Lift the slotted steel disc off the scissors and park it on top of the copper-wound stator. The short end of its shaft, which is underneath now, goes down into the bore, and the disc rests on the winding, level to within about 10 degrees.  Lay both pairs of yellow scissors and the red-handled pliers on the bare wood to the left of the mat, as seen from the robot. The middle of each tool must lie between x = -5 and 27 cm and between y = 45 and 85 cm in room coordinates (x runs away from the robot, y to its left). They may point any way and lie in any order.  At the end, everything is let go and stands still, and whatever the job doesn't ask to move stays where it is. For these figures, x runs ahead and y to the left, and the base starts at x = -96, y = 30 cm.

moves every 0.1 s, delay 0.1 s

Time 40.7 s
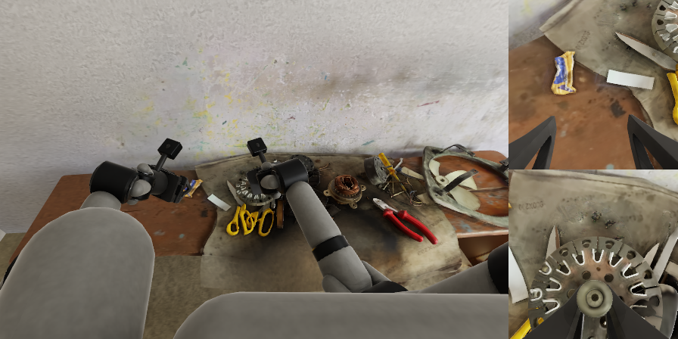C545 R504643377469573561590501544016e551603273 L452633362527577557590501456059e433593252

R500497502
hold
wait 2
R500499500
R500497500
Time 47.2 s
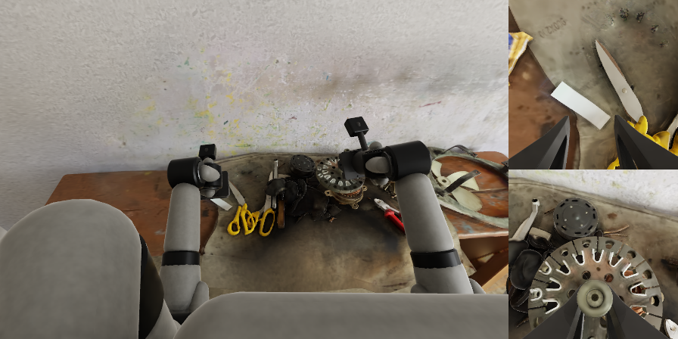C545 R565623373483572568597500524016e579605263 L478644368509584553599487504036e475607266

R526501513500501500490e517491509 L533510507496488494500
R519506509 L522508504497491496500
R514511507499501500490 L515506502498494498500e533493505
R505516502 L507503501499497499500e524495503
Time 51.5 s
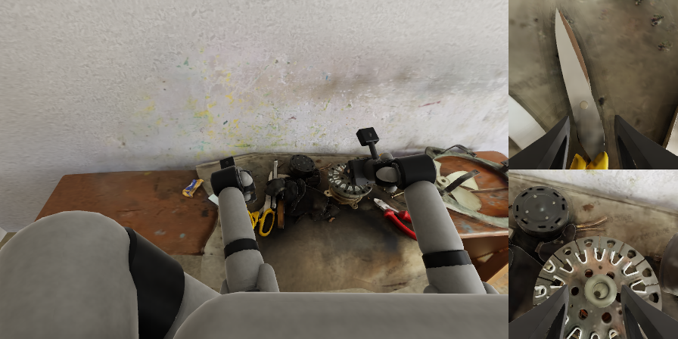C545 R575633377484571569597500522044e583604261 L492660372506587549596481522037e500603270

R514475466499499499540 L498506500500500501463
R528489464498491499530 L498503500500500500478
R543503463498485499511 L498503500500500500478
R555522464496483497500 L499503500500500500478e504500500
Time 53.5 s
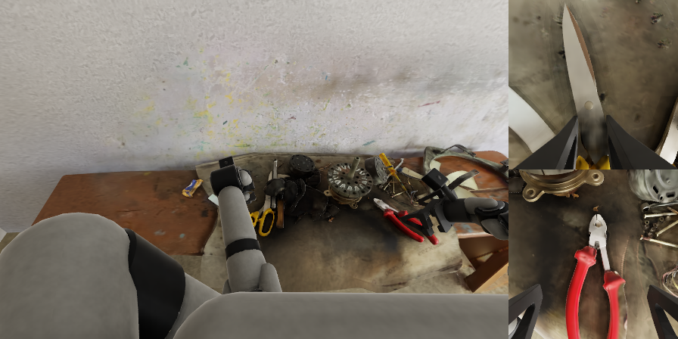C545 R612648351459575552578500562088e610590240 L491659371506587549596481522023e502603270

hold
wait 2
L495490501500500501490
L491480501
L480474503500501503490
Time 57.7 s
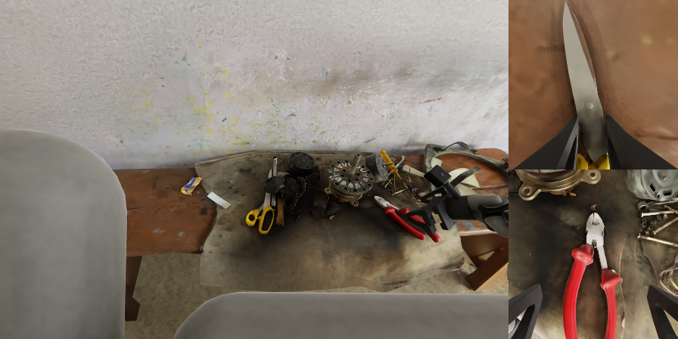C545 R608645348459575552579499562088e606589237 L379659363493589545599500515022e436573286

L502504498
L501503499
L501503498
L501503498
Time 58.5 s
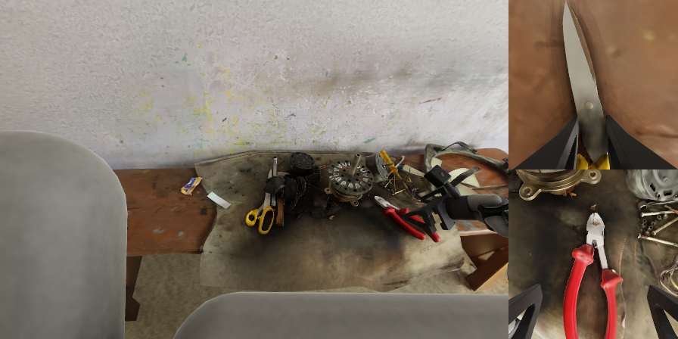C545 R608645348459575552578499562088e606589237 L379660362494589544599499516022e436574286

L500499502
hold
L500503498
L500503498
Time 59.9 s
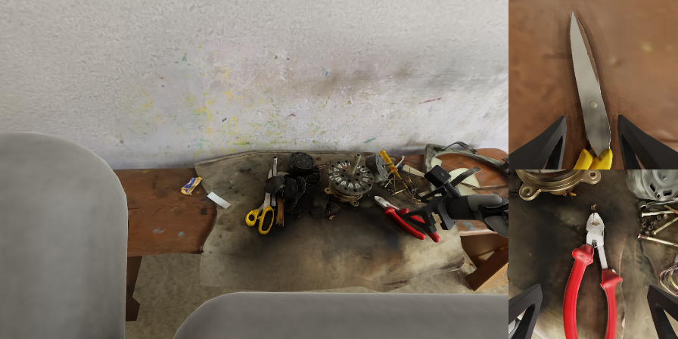C545 R608645348459575552578499562089e606589237 L379658364493588546599500515042e436575285

L499504497
L498501499
L499487500
L499470502
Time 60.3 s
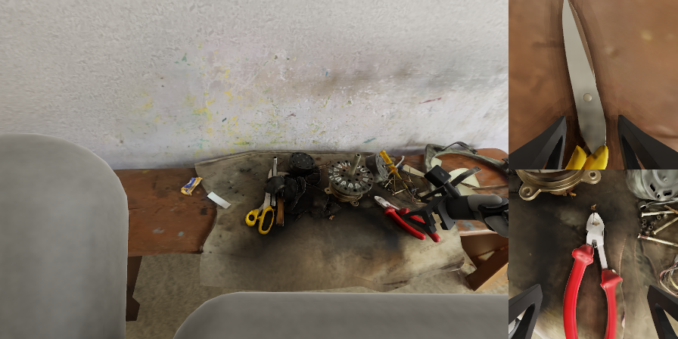C545 R608645348459575552578499562089e606589237 L379659363493589545599500515042e436577283

L514466498501502501531
L532473492500503500531
L553492491501506498518
L561505492502507498500
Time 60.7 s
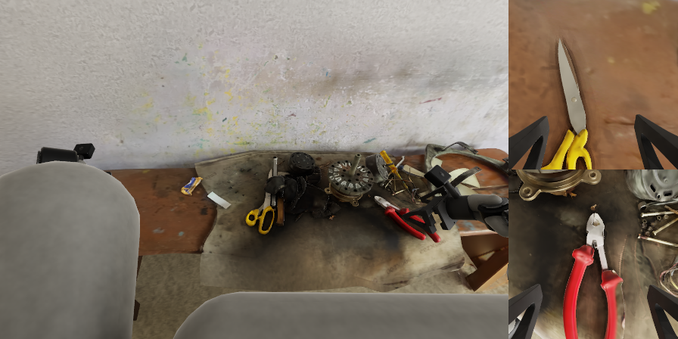C545 R608645348459575552578499562089e606589237 L387642364492587548599502511071e434587271

L565511493502507498500
L567511494502507498500
L568508496503507498500
L568507496503507498500
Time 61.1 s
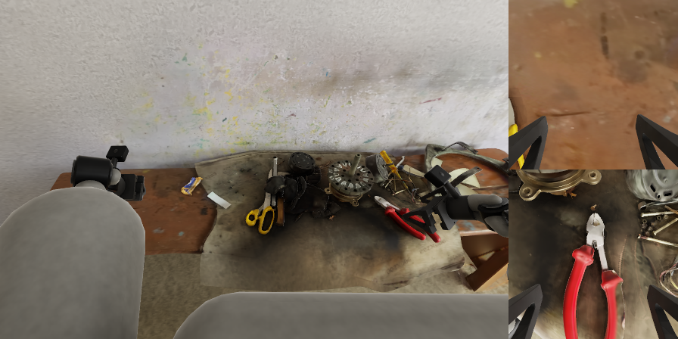C545 R608645348459575552578499562089e606589237 L412642362498585553600502501073e441598261

L567507494503507499500
L566506494503506499500
L564506493502505499500
L565506492502505499500
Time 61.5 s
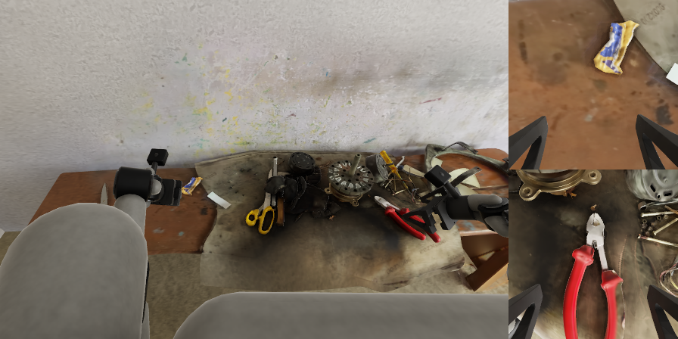C545 R608645348459575552578499562089e606589237 L438643361503582557600502491073e450605254

L564504492502504499500
L564505490501504498500
L563505489501503498500
L562504488501502499500
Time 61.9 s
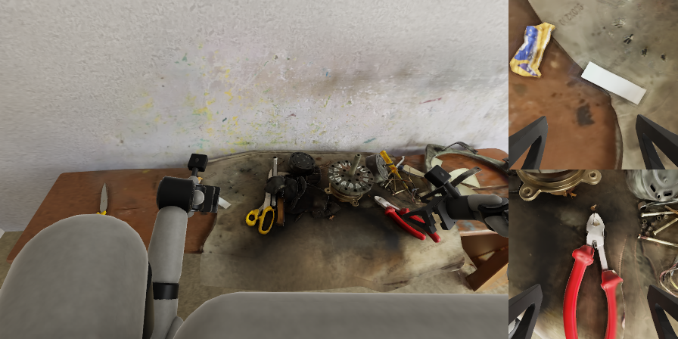C545 R608645348459575552578499562089e606589237 L464644357508581559599502484073e460609250

L559505488
L555504489500501499500
L544503491e519503496
L537503492500501499500e515502496
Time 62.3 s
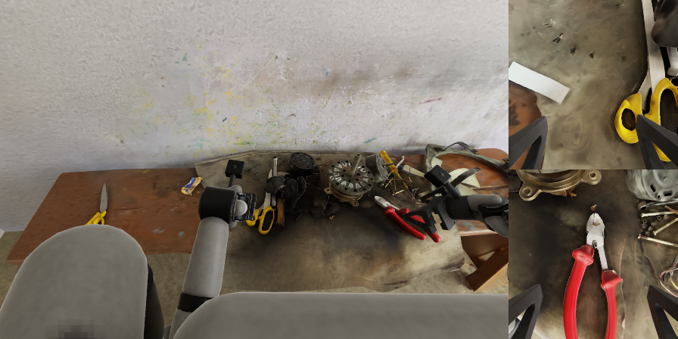C545 R608645348459575552578499562089e606589237 L487645353509580560598502482073e471611246

L525504495
L520505496
L509503499
L506502500
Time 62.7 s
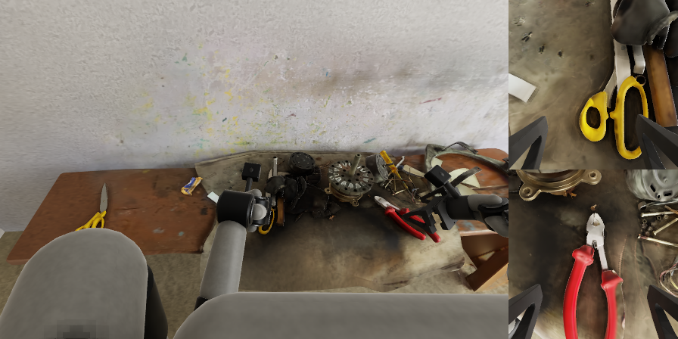C545 R608645348459575552578499562089e606589237 L496645350509580559598502482073e475611245

L503503500
L503503500
L503503500
L503502500
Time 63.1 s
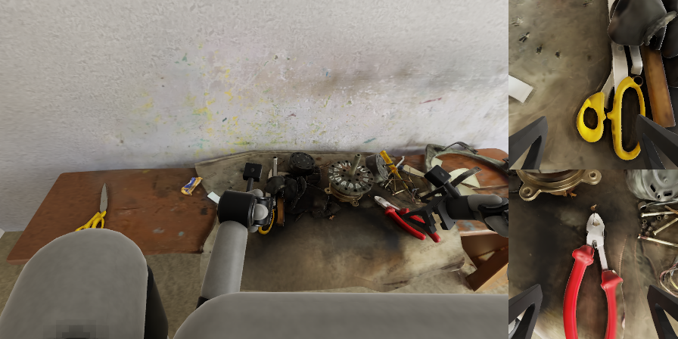C545 R608645348459575552578499562089e606589237 L496645350510580559598502482073e476611245

L502501500
hold
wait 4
R500510499499499500500 L501511500
R501520499 L501520500500501499500
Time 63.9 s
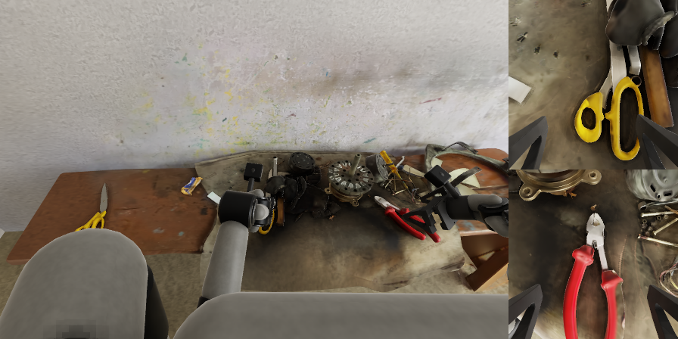C545 R608645348459575552578500562089e606590237 L497646351510580560598502481073e476611245

R501525499 L499525499
R503524499 L497523499
R500521501 L498521499
R500519502 L498521499
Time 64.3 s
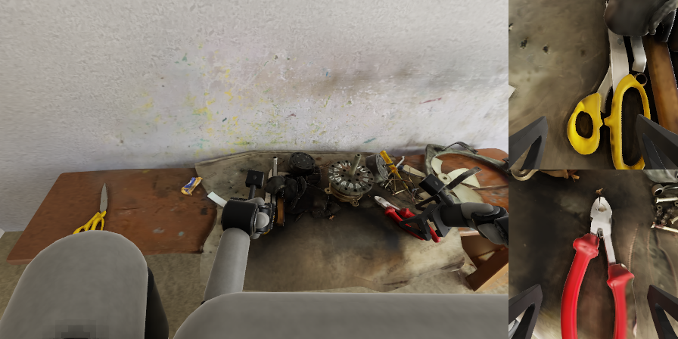C545 R607654347457575550577501564089e605590239 L498653351511579560598501481073e476612244

R501515502 L497517499
R501512502 L497513499e505502497
R501507502501500500460 L498508500500500500460e505502498
R500504502501500500460 L498504500500499499460
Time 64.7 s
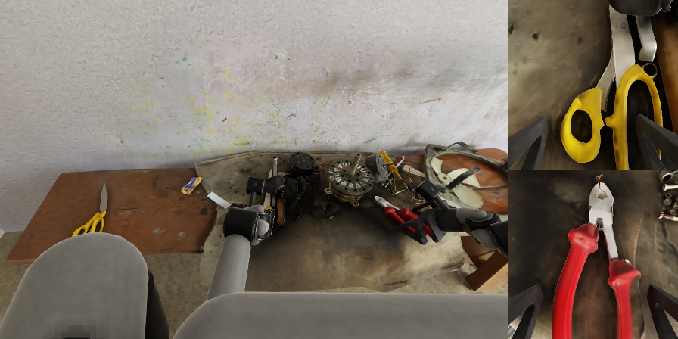C545 R608658347457575550577501564081e604591241 L498659351511580559598501480066e477612243

R500503501500500500460 L497501500500499499460
R499503501500500500460 L497501500500500500460
R500503501500501500460 L497502500499500500460
R500503500500501500460 L497502500499500500460
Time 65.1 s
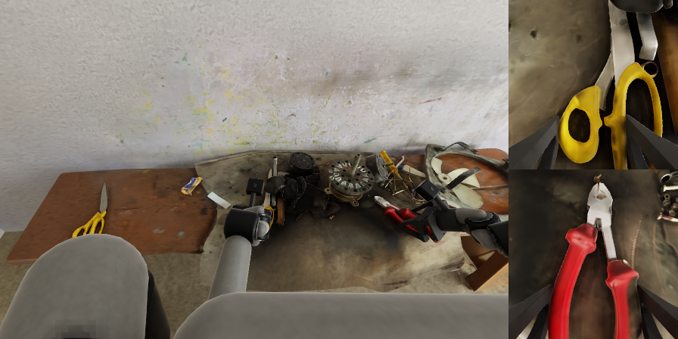C545 R608658348457575550577501564068e604591241 L498660351511580559598501480052e477612243

R499503500 L497501501
R499503500 L497501500
R500497499 L496496500
R501490497 L496491500
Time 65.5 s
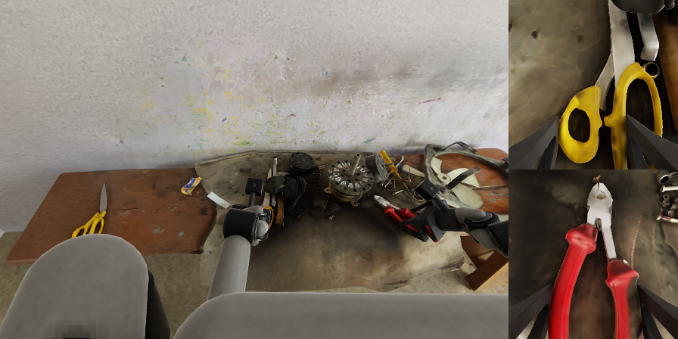C545 R607658348457575551577501563068e604592241 L498659351511580559598500481052e477612243

R502487496 L488492501
R502485499 L481492504
R501486503 L477493505
R500491504 L479492506
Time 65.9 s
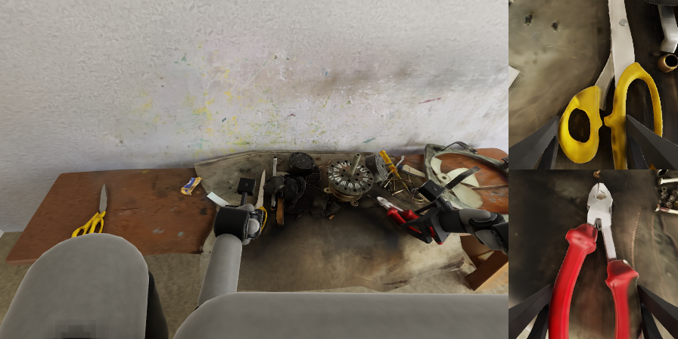C545 R608656346459576550579502562068e604591239 L491659350511581557598500481052e475612243

R500495503 L485492506
R500495502 L489493505
R500495502 L497494504
R499495502 L500495504
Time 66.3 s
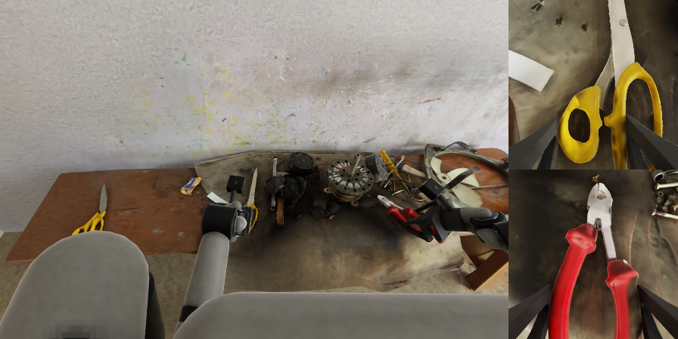C545 R608656346459576550578501562068e605591239 L485657350511581558598500481052e471612243

R500496503 L501496504
R500497502 L501496504
R500498501 L501496504
R500498502 L501496504
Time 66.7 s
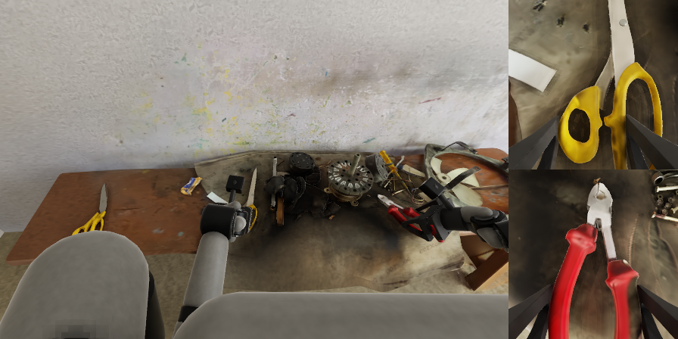C545 R608655346458576551578501562068e605591239 L485657351511581558598500481052e471612243

R500500501 L501497503
L501498501
hold
hold
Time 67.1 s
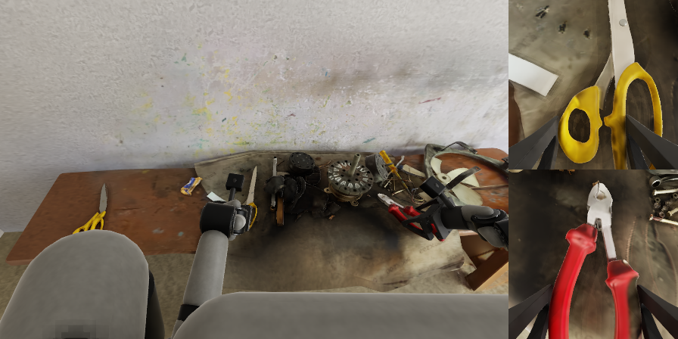C545 R608654347458575551578501562068e605591238 L485656351511580558598500481052e471612243

hold
R500502500
R500502499
R500502499
R500502499
R500502499
R500503499
R500502499
R500502500
R500502499
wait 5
R500491499 L492495502
R499481498 L484488504
R499467498 L470481507
R498461497 L463478507502499501490
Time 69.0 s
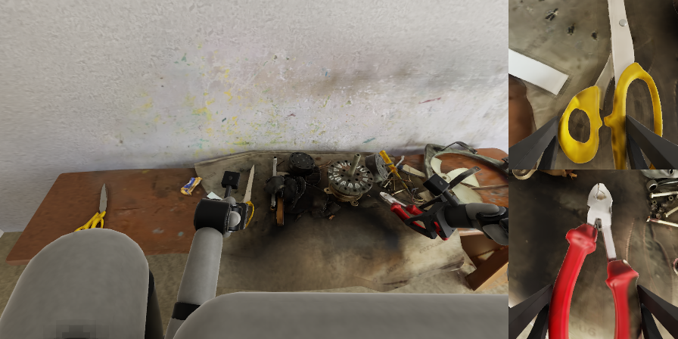C545 R609649346458576551579502562068e606590237 L481653352512581558598499480052e468611244

R492462497501498499490 L453486501501497501490
R486466496500496499490 L447494496500496501490
R467478500500492499490 L441501492499495502490
R454489506501489499490 L441503489500495501490
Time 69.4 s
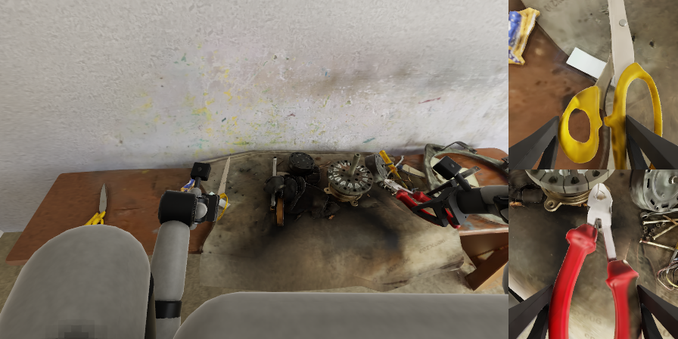C545 R605634345457575550576501564068e608587234 L461647353509580560599500485052e460610244

R442496508501488500490 L441504487500494500490
R441496511501488499490 L441505486499494501490
R441495512502490498490 L442506485499494501490e481495490
R441495511503492498490 L441507484499494500490
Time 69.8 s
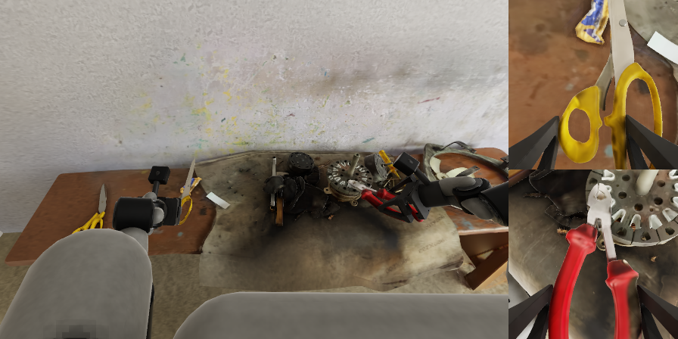C545 R580634346448575540564504577068e609586239 L437646349503580560600501494052e453608240

R440498507503495499490 L441507483499494501490
R439501506503498499490 L443508482499494501490
R438501505503498500490 L452509483499494500490
R437499506503498500490 L457509486500495500490
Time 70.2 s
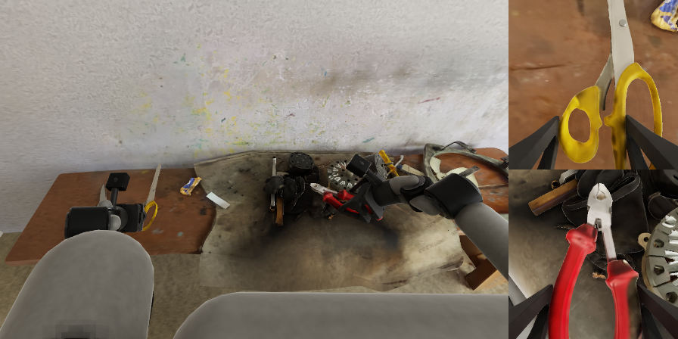C545 R555637347446577535558503582068e605589247 L413646343497580560600501503052e447606238

R438498507503498500490 L471515490500497500490
R438498508504498500490e476511526 L479520492499497500490
R438500507503499500490e472511526 L489526495
R438500506503499500490 L494528496
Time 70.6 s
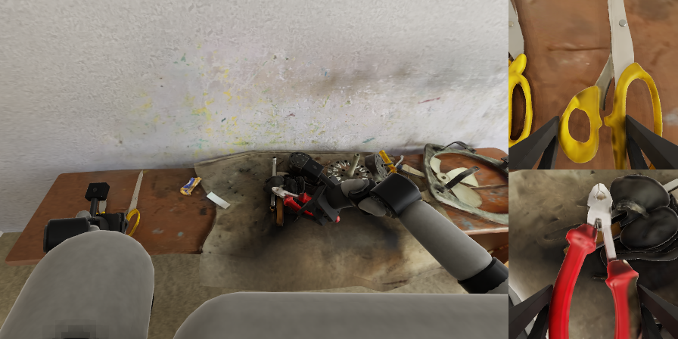C545 R528639346445576534554502584068e596594256 L402652340495580560600501507052e445605237

R437499507503499501490 L498522499
R435500505503499501490 L500518500
R434499505503499501490 L498509501501500501514
R433499504 L499504501501500501511
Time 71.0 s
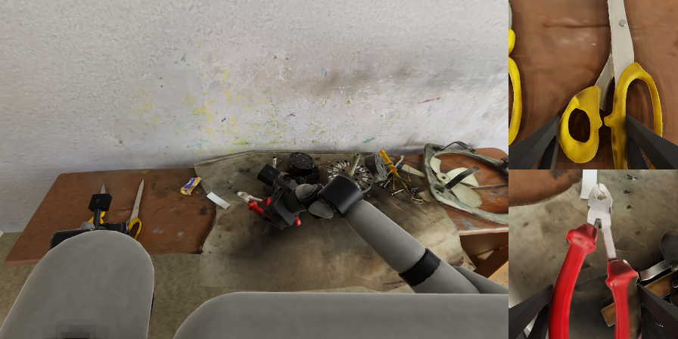C545 R504643346445577532553502585068e581598264 L401660339496581559600500507052e446606238

R433498504 L499502500500499501510
R432498502 L499503498
R432497501 L499503499
R432498501 L499504499
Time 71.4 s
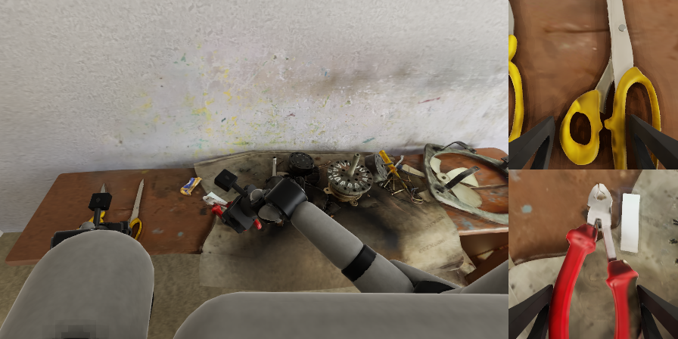C545 R479646346445577532552501585068e562601270 L401659339495580560600501507061e446606238

R431498499502499502490 L500492498
R431496499502499502490 L500478499
R439495500503500502490 L489462501500499500500
R445494501503500502490 L478456500499498500500
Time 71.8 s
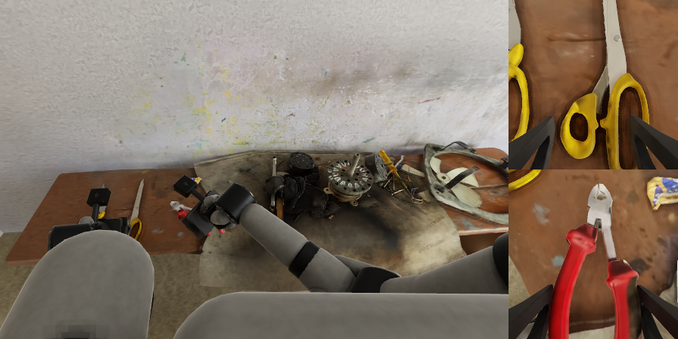C545 R454650344446578532552501586068e542598274 L401654339495580560600501508061e445605238

R460501501 L469456504498497501500
R470506502 L469461508498497500500
R485514503 L472471506499497500500
R492518504 L475478502499497500500
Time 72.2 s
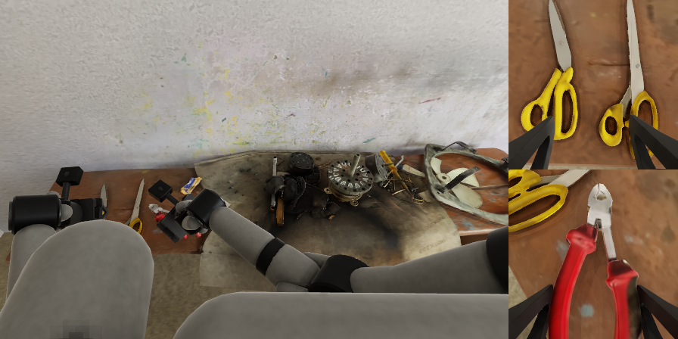C545 R441654343444577532551501586068e530593276 L391637341492581558599501512061e438600243

R496514504 L484487500
R495506504 L488491500499499500500
R496501504 L494496500
R497499503 L497500499
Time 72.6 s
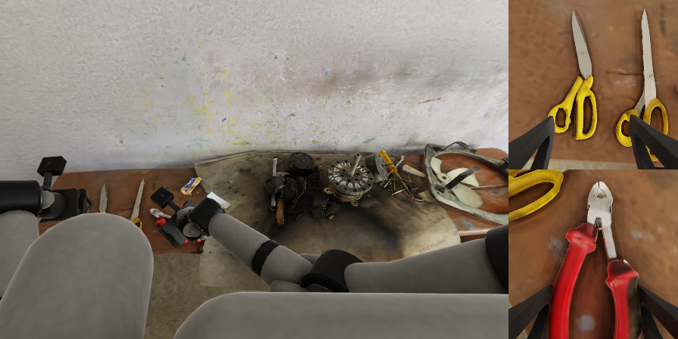C545 R439659344444576533551501586068e528592277 L385631342490581557599502514061e434597246

R499499502 L498502498
R499499502 L499502498
R499499502 L499502498
R499499502 L499501498
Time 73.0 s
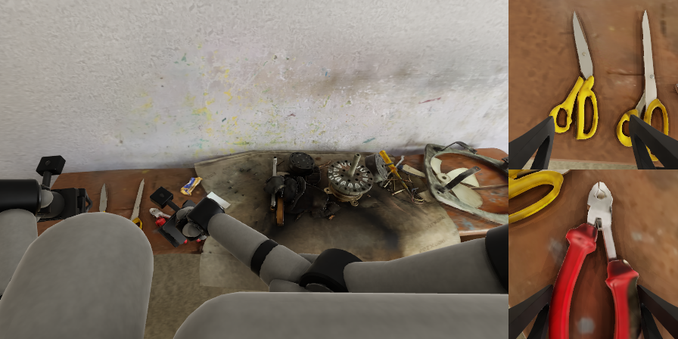C545 R439659344444576533551501586068e527591277 L385631342490582557599502514061e433597246

R499499502 L498501498
L499502499
L500502499
hold
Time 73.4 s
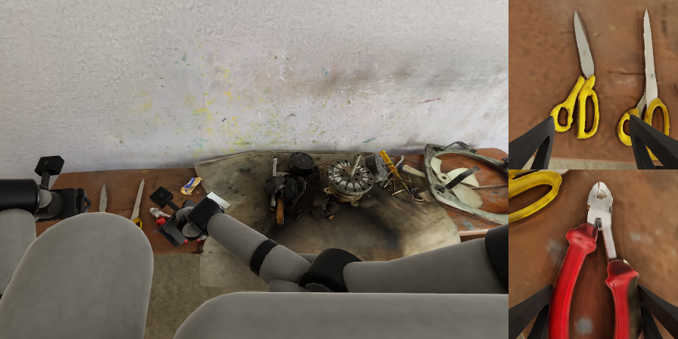C545 R439659345444576534551500586068e527591277 L384631342490582557599501515061e433596246

hold
R499500500500500501522
R500500500500500501522
R501502499499500500520
R501503498
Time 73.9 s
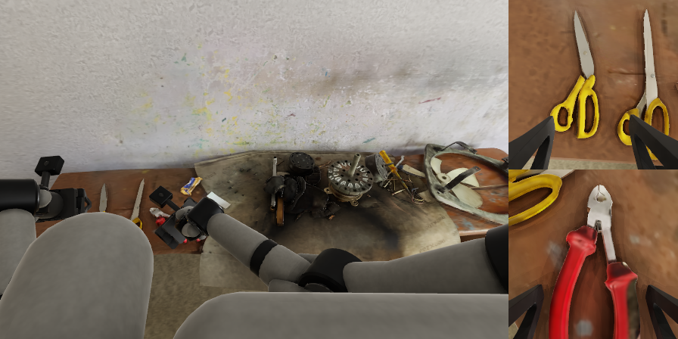C545 R439659345444575534551499586087e527591277 L384631342491582557599501515061e433596246

R501503498
R500502499
R501503499
R501491500
R501479500
R500466502
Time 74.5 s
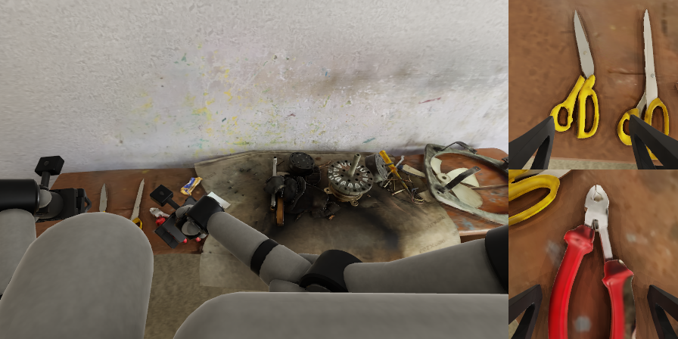C545 R440656345445576534552500585089e528592277 L384631342491582557599501515061e433596246

R504462503
R506468504
R507477503
R506487501
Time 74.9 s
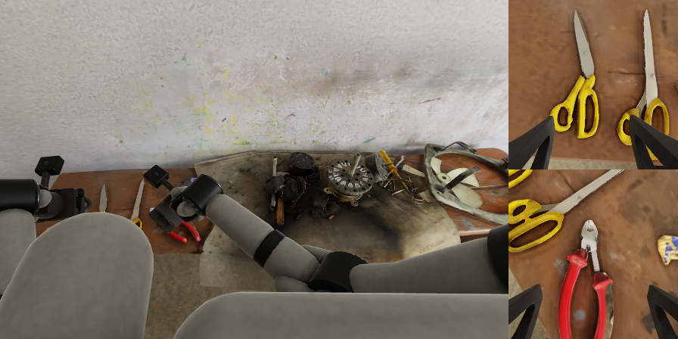C545 R441641347444575535553499585089e530592277 L384631342491582557599501515061e433596246

R504491500
R501496499
hold
R500502498
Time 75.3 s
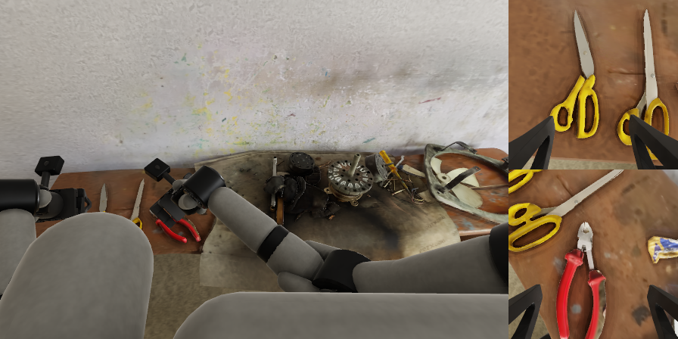C545 R442637348444575535553499585089e532592277 L384631342491582557599501515061e433596246

R500502498
R500502498
R499502498
R499501499
R500501499
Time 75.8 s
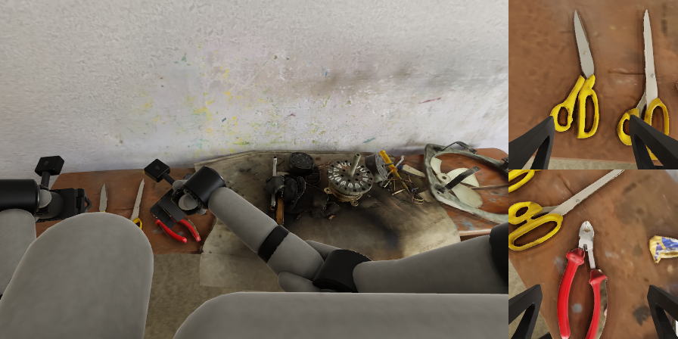C545 R442638347444575535552499585089e532592277 L384631342491582557599501515061e433596246

hold
hold
hold
hold
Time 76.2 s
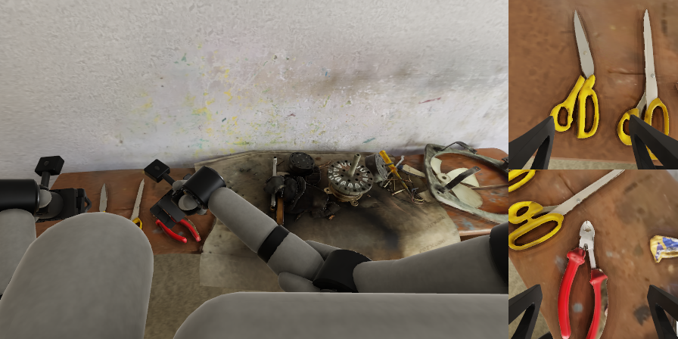C545 R442638347444575535552499585089e532592277 L384631342491582557599501515061e433596246

hold
hold
hold
hold
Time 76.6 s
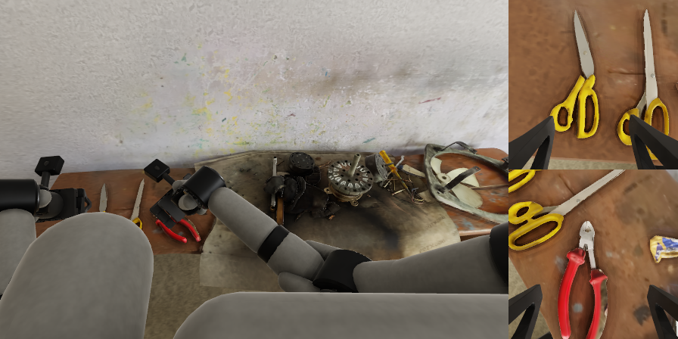C545 R442637347444575535552499585089e532592277 L384631342491582557599501515061e433596246

hold
hold
hold
hold
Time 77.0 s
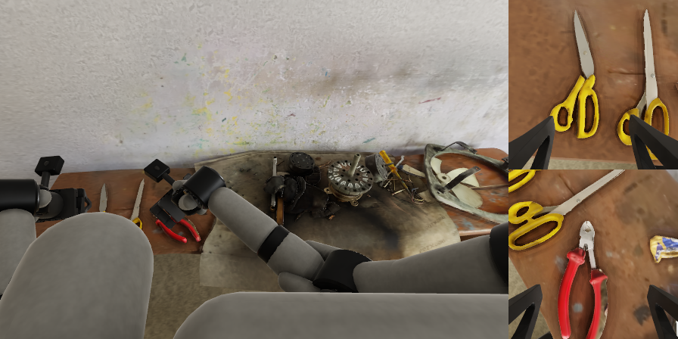C545 R442638347444575535552499585089e532592277 L384631342491582557599501515061e433596246

done
